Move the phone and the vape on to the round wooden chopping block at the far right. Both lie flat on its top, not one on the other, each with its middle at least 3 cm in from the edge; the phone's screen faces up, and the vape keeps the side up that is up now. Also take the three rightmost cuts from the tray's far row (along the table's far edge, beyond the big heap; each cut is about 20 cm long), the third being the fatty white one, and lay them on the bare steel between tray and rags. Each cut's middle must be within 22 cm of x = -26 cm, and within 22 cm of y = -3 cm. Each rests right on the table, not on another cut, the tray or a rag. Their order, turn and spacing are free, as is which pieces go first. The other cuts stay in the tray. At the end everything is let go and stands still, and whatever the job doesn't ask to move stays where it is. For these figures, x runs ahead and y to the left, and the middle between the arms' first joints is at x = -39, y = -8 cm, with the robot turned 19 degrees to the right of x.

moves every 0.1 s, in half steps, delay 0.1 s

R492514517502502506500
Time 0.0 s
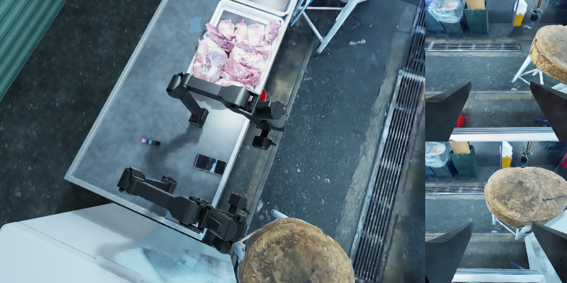C579 R532696214571565472462502408086 L567696297569566470460500408087

R482528534507504512500
R469548559511506521500
R457562573512508528500
R450572587511506530500
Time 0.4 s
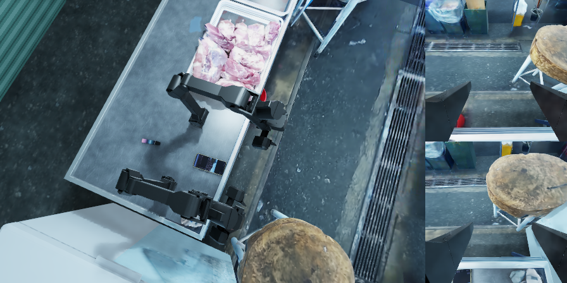C579 R527705224561575474459503409086 L567696297569566470460500408087

R448576592511504530500
R447580595509500527500
R447578595508498523500
R447576595505496517500
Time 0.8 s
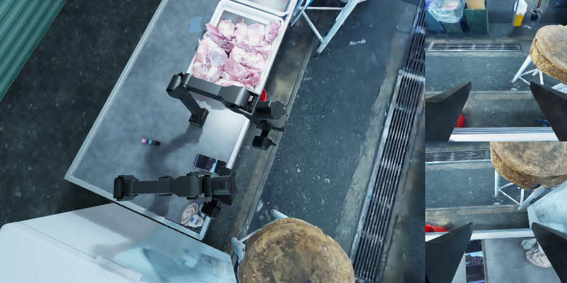C579 R516720243545587479458500409086 L567696297569566470460500408087

R447576595506494513500
R449576594504490509500
R451578593503486507500
R454578585502486504500
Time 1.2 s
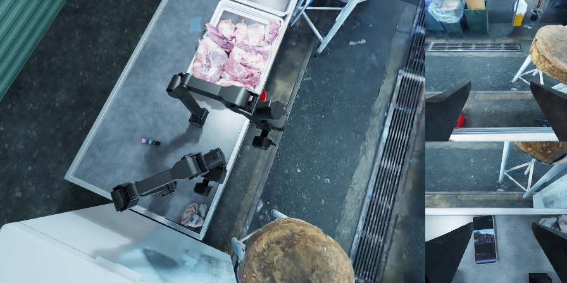C579 R506735263540590484464499407086 L567696297569566470460500408087

R459580576500488504500
R469580559499494503500
R475580548501496502500
R483564531
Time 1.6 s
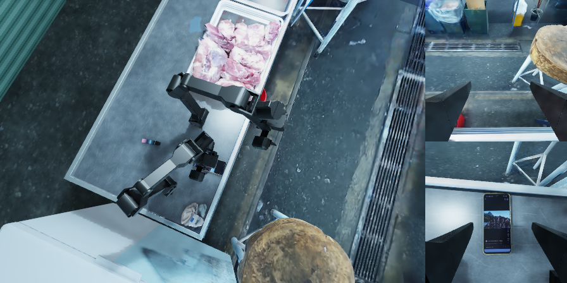C579 R499752275539591486469498405086 L567696297569566470460500408087

R488550523
R496526511
R500508504
R500500500
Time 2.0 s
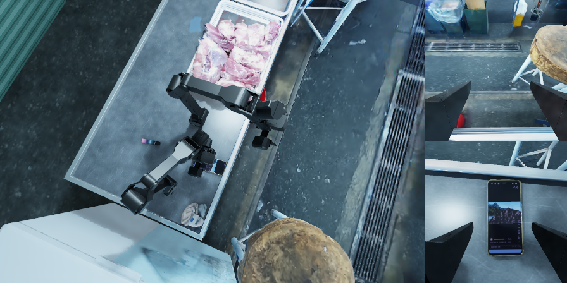C579 R497758278539591486469499405086 L567696297569566470460500408087

hold
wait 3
R501510497
R499520494
R499522494
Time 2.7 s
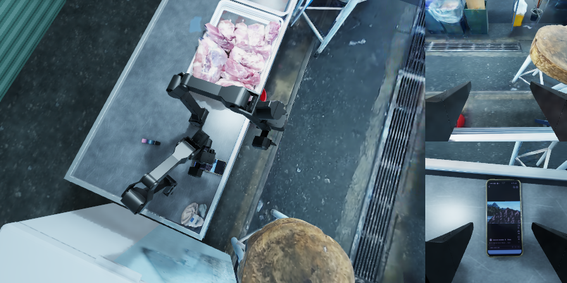C579 R497760277539591486469499405086 L567696297569566470460500408087

R499520494500498500500
R499518494
R500514496
R500512500
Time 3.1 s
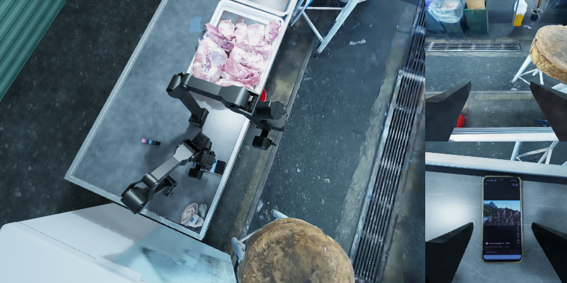C579 R497763276539591486470499405086 L567696297569566470460500408087

R500514500
R499514498
R499514498
R499512498
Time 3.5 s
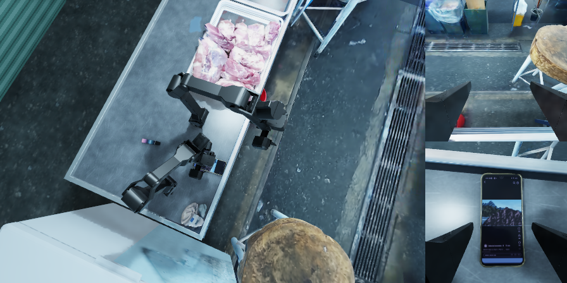C579 R497766276539591486470499405086 L567696297569566470460500408087

R500510500
R500510500
R500510500
R500506500
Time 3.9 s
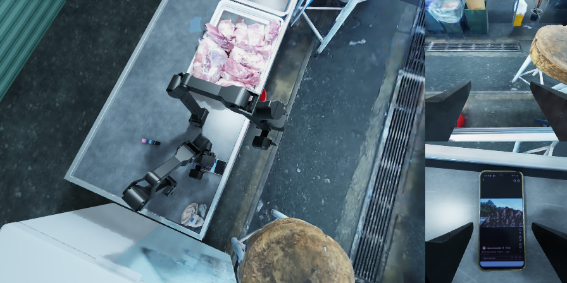C579 R497768276539591486470499405086 L567696297569566470460500408087

R500506500
R500508500
R500510500
R498510501
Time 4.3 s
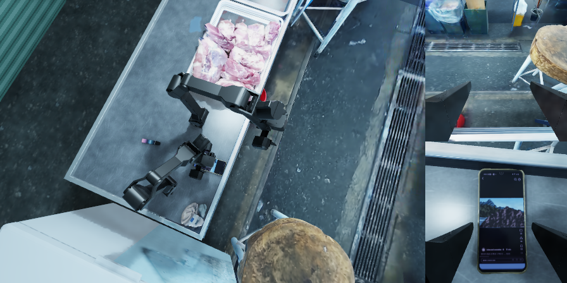C579 R497769276539591486470499405086 L567696297569566470460500408087

R498510501
R500510500
R500508500
R500504500
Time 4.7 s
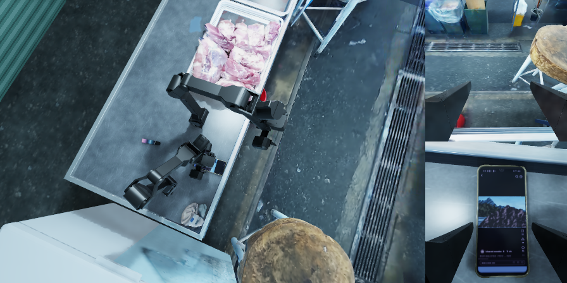C579 R497771276539591486470499405086 L567696297569566470460500408087

hold
hold
hold
R500500500500500500460
R498500501500498500460
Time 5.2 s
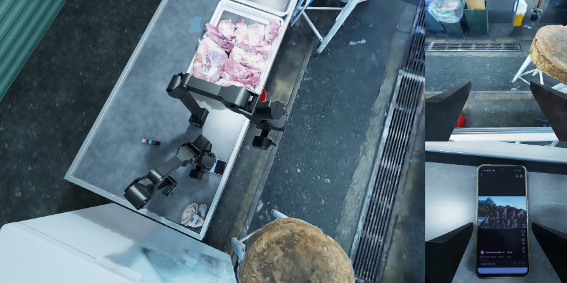C579 R497771276539591487470499405074 L567696297569566470460500408087

R500500500500498500460
R500500500500500500460
R497476499500500500460
R496452502500500500460
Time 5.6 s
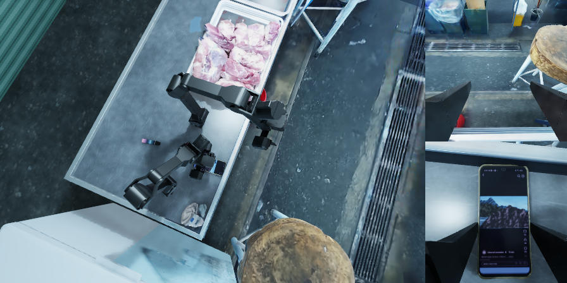C579 R497770276539591487471499404072 L567696297569566470460500408087

R498418501
R497400499500502500490
R522410460501516497490
R544434420501530497490
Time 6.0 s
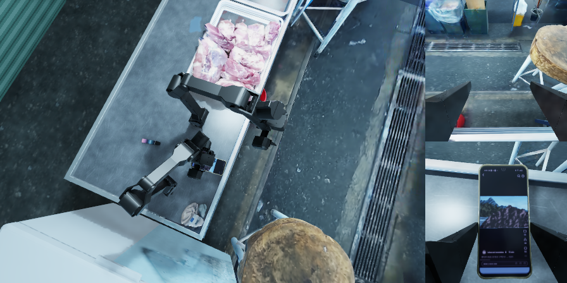C579 R497753273538591485467499406072 L567696297569566470460500408087

R564462390499538498490
R569478381499538498490
R571488378498534496490
R571486378500530496490
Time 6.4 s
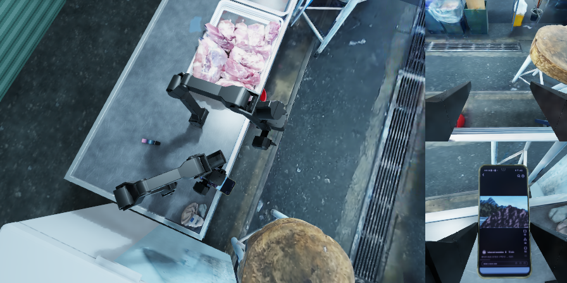C579 R511748250534591475443499418072 L567696297569566470460500408087

R572486380501522497490
R571488378499518498490
R571488378497512499490
R571486378498508496490
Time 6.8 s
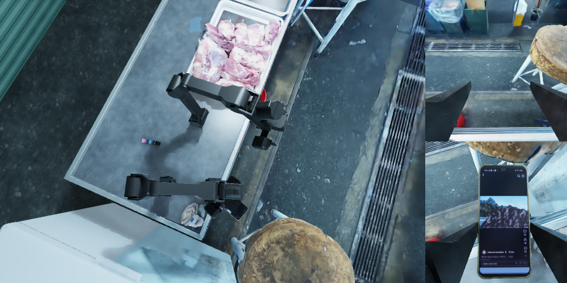C579 R525746226530591471432499426072 L567696297569566470460500408087

R573486377
R573486377497498499490
R574486379497496499490
R574486379497494497490
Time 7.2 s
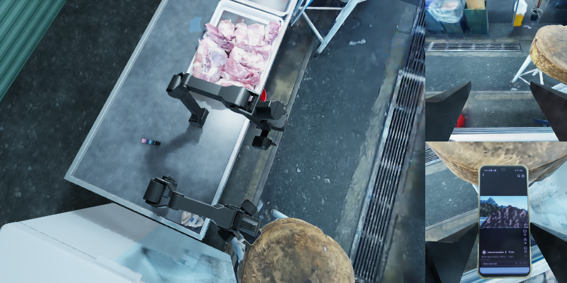C579 R539745201531590470432499426072 L567696297569566470460500408087

R571488378498492496490
R571486378499488498490
R570488385499488498490
R565490389497488499490
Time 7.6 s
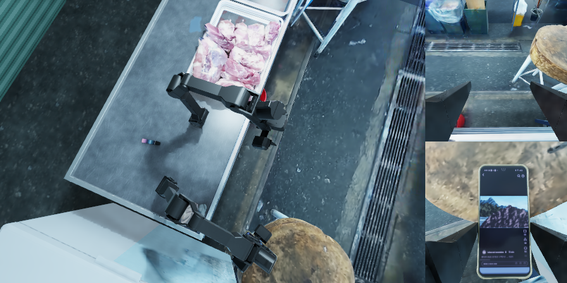C579 R553744176534590473437500422072 L567696297569566470460500408087

R552506412498492501490
R539516429
R524526450501500502490
R519526463503502501490
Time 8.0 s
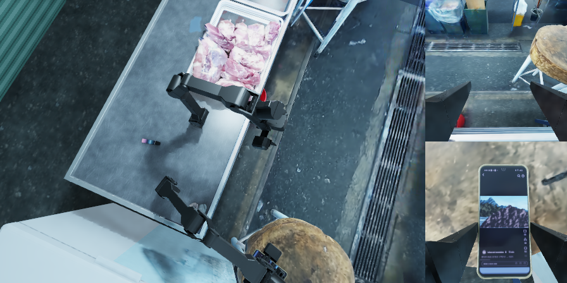C579 R561748161533591474439499421072 L567696297569566470460500408087

R509514481
R503502492
R502494499
R500494500
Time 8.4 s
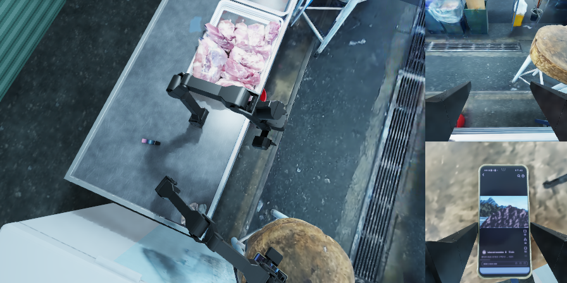C579 R562751159532591475438500421072 L567696297569566470460500408087

R502494499
R502494499
R502494499
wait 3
R498504501
R497508499
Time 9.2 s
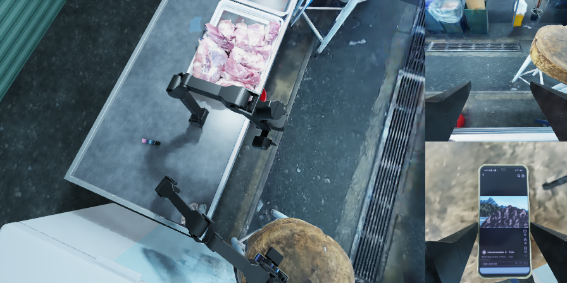C579 R562751159533591474438500421071 L567696297569566470460500408087

R500510500
R500508500
R500506500
R500508500
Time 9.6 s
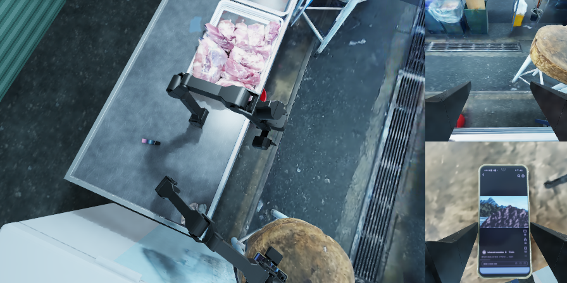C579 R562753159533591474438500421071 L567696297569566470460500408087

R500508500
R502506499
R500508500
R500508500
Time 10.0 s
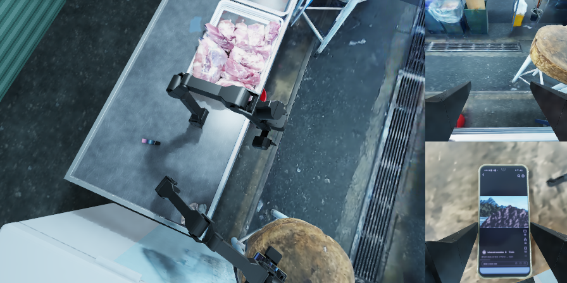C579 R562754159533591474438500421071 L567696297569566470460500408087

R500510500
R500508500
R500510500
R500500500
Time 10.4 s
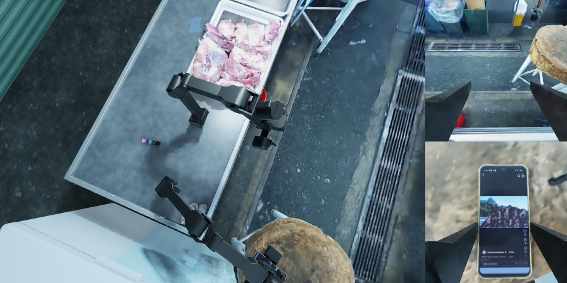C579 R562755159533591474438500421071 L567696297569566470460500408087

hold
hold
hold
hold
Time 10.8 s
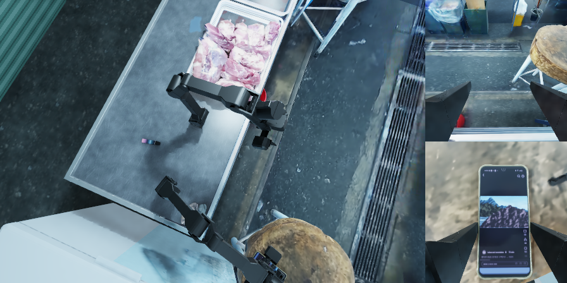C579 R562755159533591474438500421071 L567696297569566470460500408087

R500502500500500500515
R502498499500500500515
R496482502499500498515
R492468506
